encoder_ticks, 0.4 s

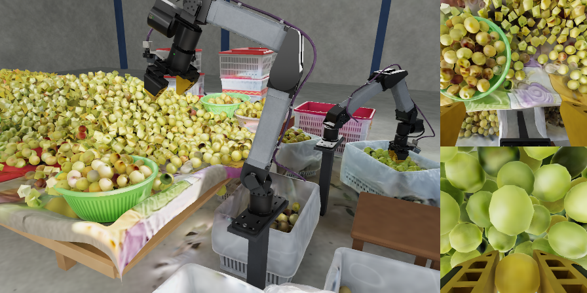R joints -128 146 90 -36 0 16, -259 -682 225, 1 2 -100, -59 81 1, 30. L joints 14 77 98 -84 6 12, 271 396 670, 47 0 -88, 0 -100 0, 93. Camera -302 1019 823, 51 -79 -34, -84 -54 0
592,3704,3073,1641,2048,2230,30,2203,2921,3158,1096,2120,2183,93

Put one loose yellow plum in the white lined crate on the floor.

592,3705,3080,1643,2046,2230,26,2203,2921,3158,1096,2120,2182,93
